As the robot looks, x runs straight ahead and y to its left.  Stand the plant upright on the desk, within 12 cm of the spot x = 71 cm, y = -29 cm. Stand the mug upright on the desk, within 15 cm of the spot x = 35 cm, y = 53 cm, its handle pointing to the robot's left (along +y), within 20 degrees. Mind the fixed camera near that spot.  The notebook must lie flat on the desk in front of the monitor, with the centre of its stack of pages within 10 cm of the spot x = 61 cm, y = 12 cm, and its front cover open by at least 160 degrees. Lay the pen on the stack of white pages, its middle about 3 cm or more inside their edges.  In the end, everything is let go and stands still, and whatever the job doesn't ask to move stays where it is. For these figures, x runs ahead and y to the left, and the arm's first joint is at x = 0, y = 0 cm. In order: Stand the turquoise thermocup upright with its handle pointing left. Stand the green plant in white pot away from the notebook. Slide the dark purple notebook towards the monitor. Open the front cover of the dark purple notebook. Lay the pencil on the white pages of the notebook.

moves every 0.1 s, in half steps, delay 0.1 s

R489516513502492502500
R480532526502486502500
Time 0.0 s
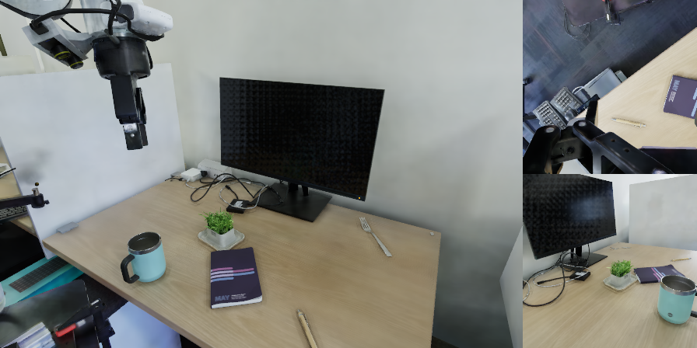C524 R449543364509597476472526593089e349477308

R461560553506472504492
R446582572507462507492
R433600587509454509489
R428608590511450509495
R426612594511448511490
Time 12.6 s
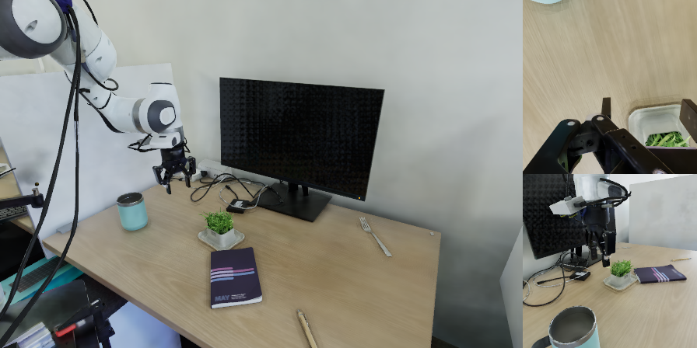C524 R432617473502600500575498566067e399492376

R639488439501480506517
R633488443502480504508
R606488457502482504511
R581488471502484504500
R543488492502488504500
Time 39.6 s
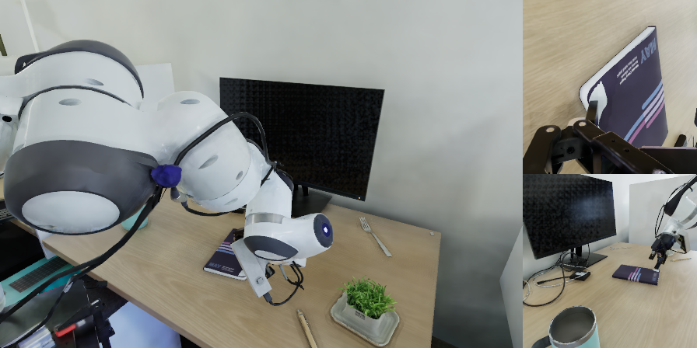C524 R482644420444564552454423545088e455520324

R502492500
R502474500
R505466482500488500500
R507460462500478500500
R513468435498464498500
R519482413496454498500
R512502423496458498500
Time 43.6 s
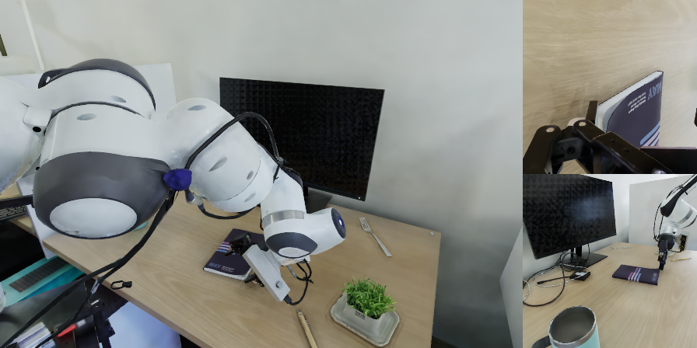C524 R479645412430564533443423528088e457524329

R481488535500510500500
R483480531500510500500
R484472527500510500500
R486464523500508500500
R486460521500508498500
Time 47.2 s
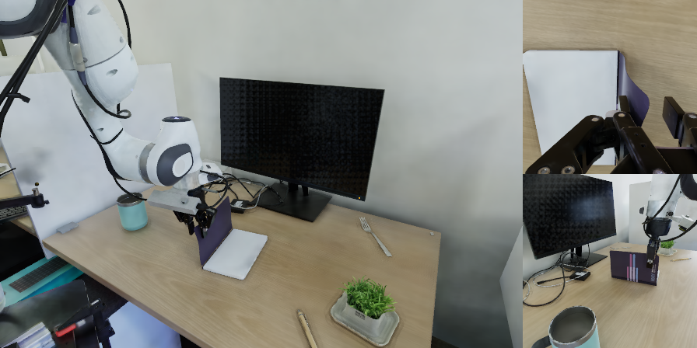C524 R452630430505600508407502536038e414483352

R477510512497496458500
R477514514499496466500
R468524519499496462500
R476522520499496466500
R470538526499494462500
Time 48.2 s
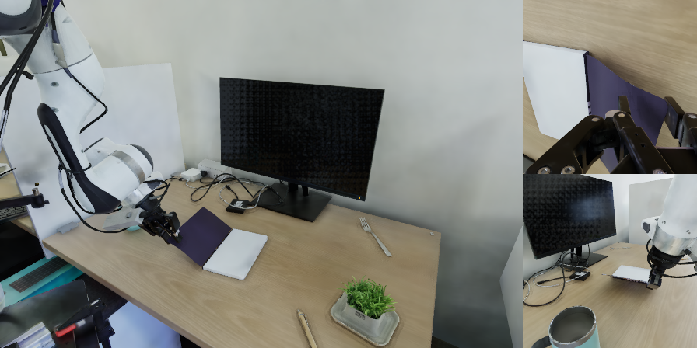C524 R433639433544590509414538534038e397485368

R470522546497496488500
R470504544497496490500
R485500537499496490500
R500500528497496490500
R512502519497498490500
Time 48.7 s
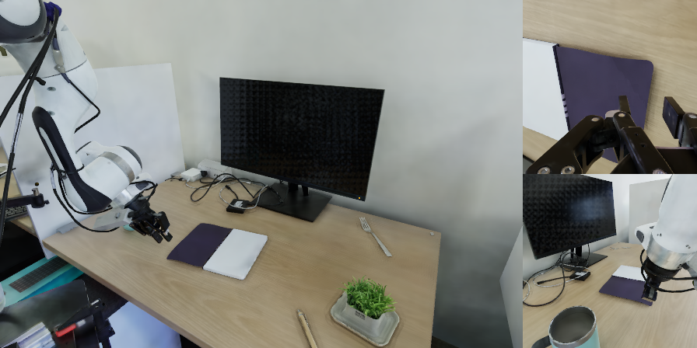C524 R425641438545589510414540533038e394487372

R517502515497498492500
R517502515497498492500
R515502515497498492500
R511504515497498492500
R505506512496496496500
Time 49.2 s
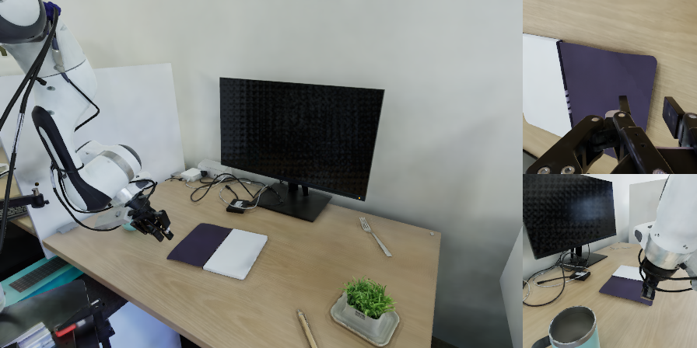C524 R426640439547588509416542533038e393487372

R501508508
R502508502
R502504500
hold
hold
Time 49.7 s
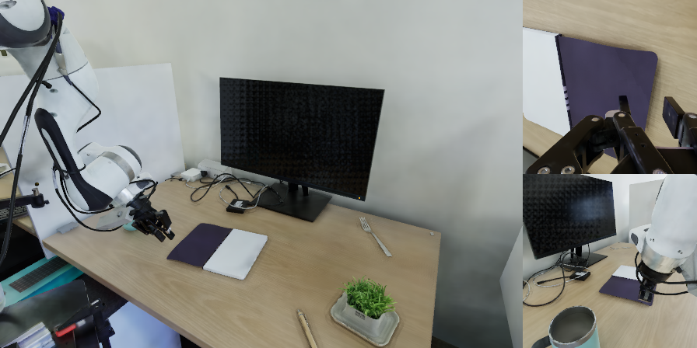C524 R426641441548587509416544532038e393488374

R502496498
R502496498
R502496498
R502498498
R502496498
R502496498
R502496498
R502498498
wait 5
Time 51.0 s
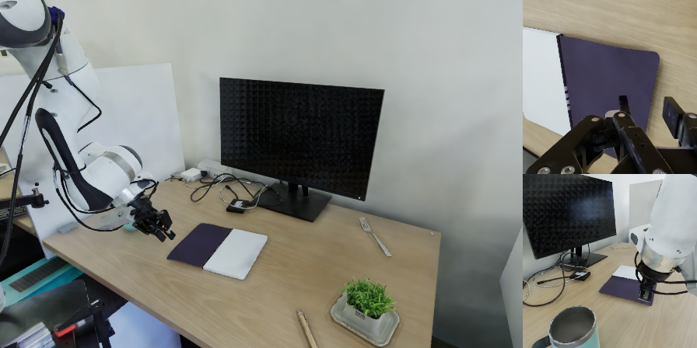C524 R427641441548587508416544531038e394488373

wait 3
R511488487
R524478478500496504500
R560482449497492510500
R591488423495486514500
R617498399493482517506
R626504388492482519506
R626508388492480521506
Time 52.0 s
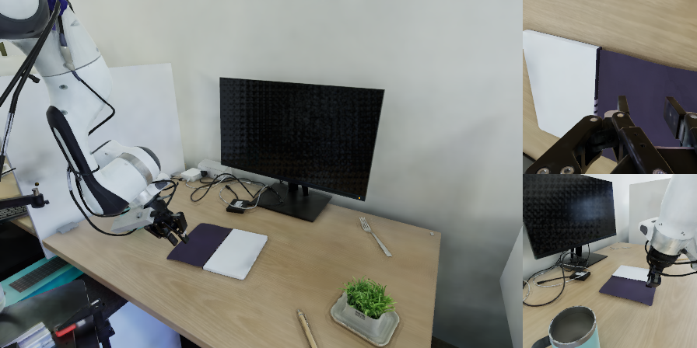C524 R442639430542590508411539525041e400486367

R623510392492480521500
R621510396492478519500
R614514403492478519500
R578518432495484516500
R571522440495486516504
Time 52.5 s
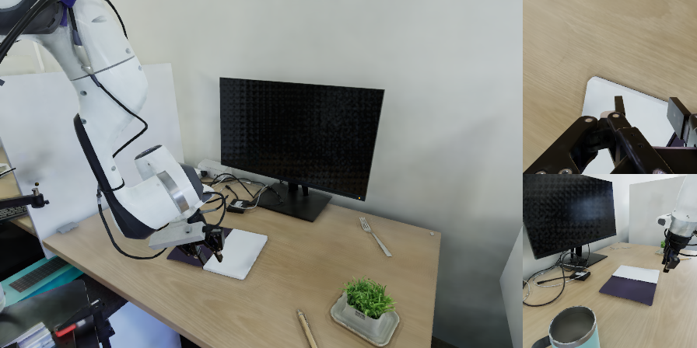C524 R468639409531595508405530512046e414486358

R543522461497488512500
R558524453497486514500
R543522461497490512500
R569524443495488516500
R592524425493484517500
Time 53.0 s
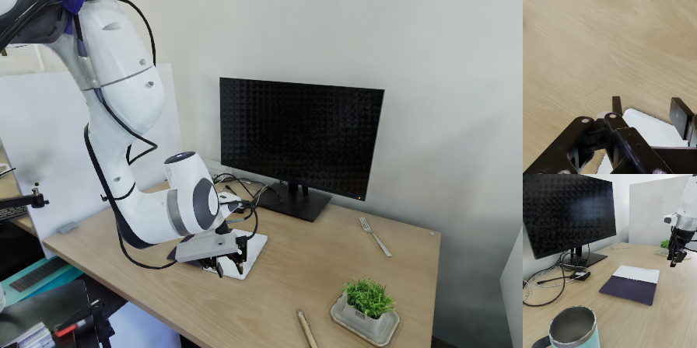C524 R481640398524597508403523504050e424487348

R618526413490482521505
R634526407492480521505
R638530411494480522506
R635534419496480524500
R632536429496480524500
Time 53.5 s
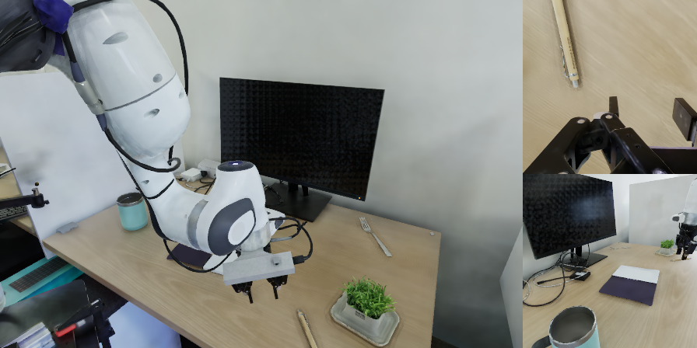C524 R503640377513599502401513491056e435491329

R634536433496482524500
R608554457498486520500
R582572477501490518500
R546584504503494512500
R523586518503498510500
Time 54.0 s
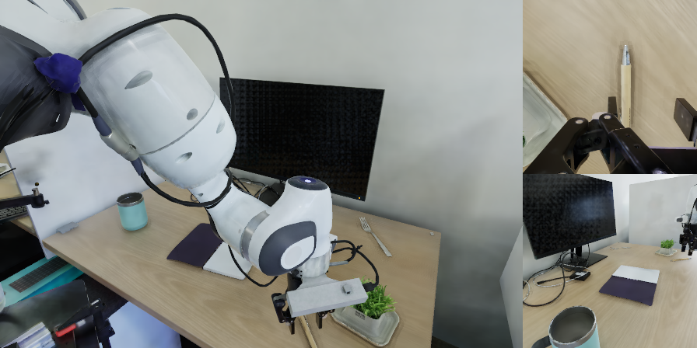C524 R523644361504600498402503481057e444501319

R508566521501500506500
R507544517
R509528513
R509518511
R507516511
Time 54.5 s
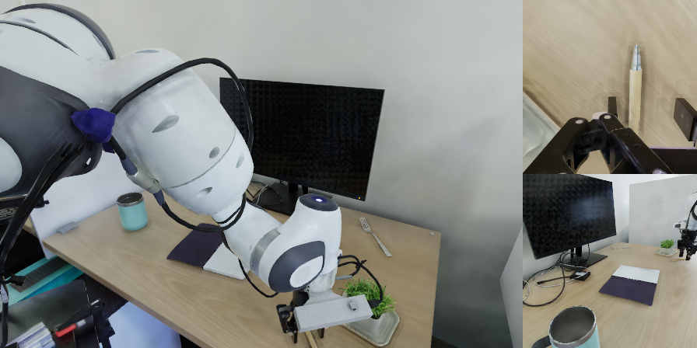C524 R525652362500600501402500480057e449509318

R505516508
R502514504
R502510502
R500504498
hold
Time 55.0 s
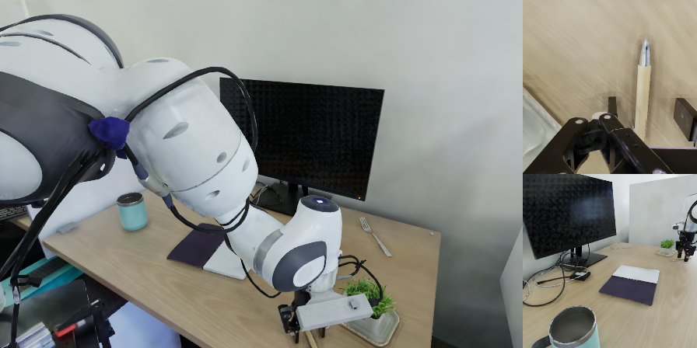C524 R526655364500600500402500479057e451511319

hold
R498496500
R498496500
R498496500
R498496500
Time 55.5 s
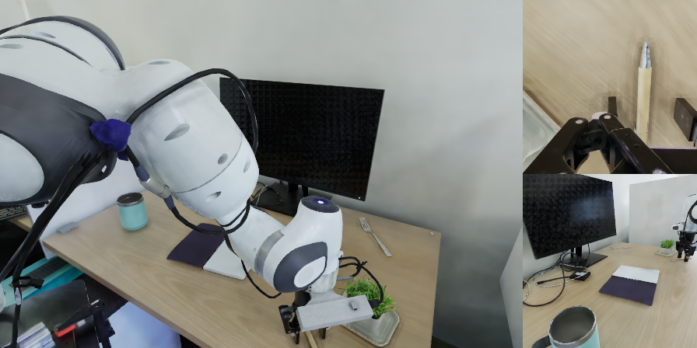C524 R526655364500600500402500480057e451511319

R498496500
R498496500
R498496500
R498496500
R498496500
R498496500
R498496500
R496498500
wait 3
R496500500500500502460
R496500500500500502460
R498500500502500500460
R500498500502500500460
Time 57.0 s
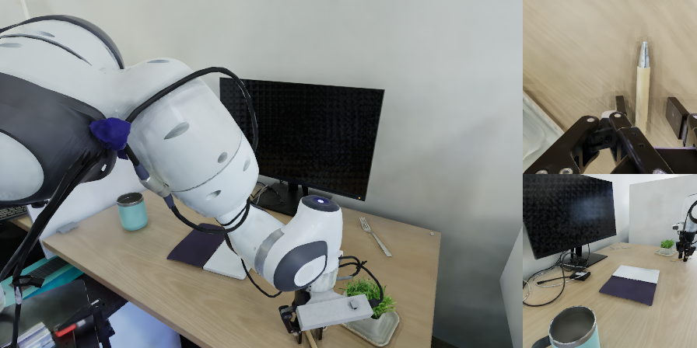C524 R526655364499600499402499480043e451511319

R500500500502500500467
R500500500502500500477
R500500500502500500487
R500500500502500500490
R498500500502500500490
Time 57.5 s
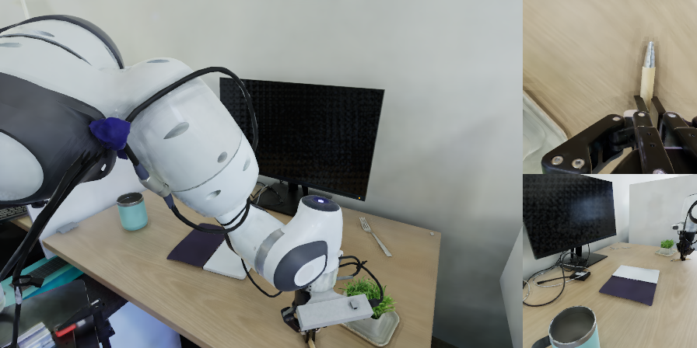C524 R526654364499600499402499480010e451511319

R498500500502500500490
hold
hold
hold
hold
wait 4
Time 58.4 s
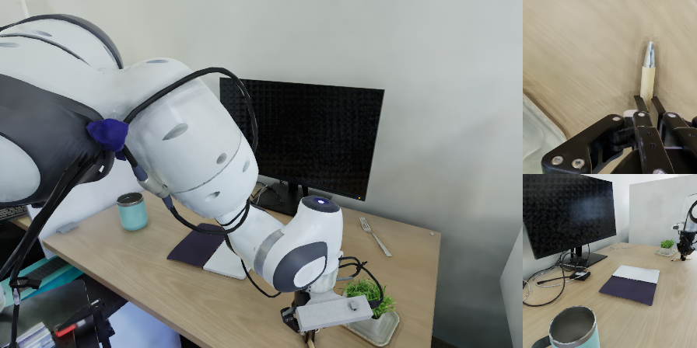C524 R526654364499600500402499481010e451511319

hold
hold
R498478506
R493456513500502500490
R472434546498506500490
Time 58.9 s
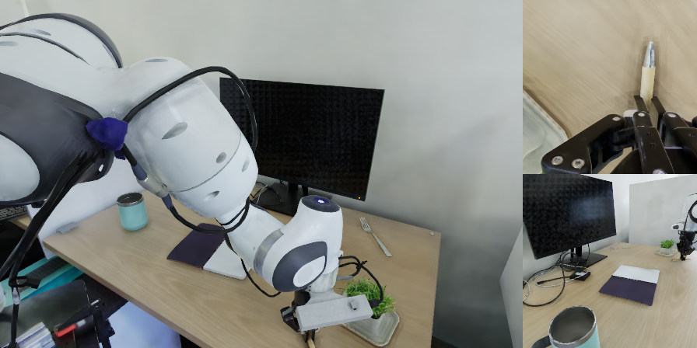C524 R526653364499600501402500480010e450510319

R450420574498510500490
R425436606496514502490
R407458627494518503490
R400478636492520503490
R400488640492522501490
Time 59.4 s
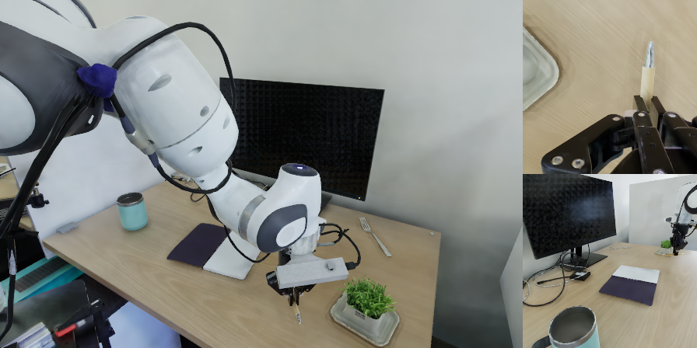C524 R516643382500600503401500485010e445502325

R404492639492524501490
R410492637494524500490
R417492636494526500490
R419492636494526500490
R423492632494526498490
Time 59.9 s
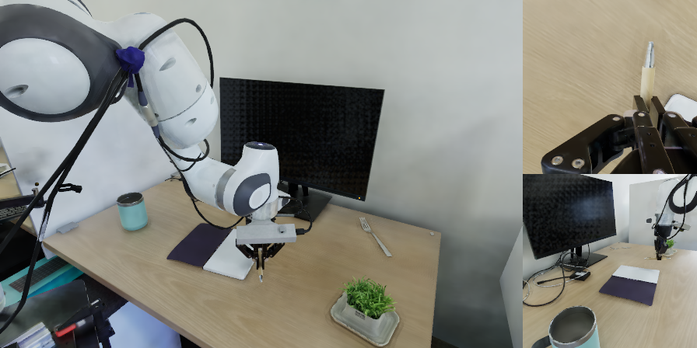C524 R496641411498600502400498495010e441500340

R431494631494526498490
R449508610492522497490
R462524591492518497490
R480542569492514499490
R490556553494510500490
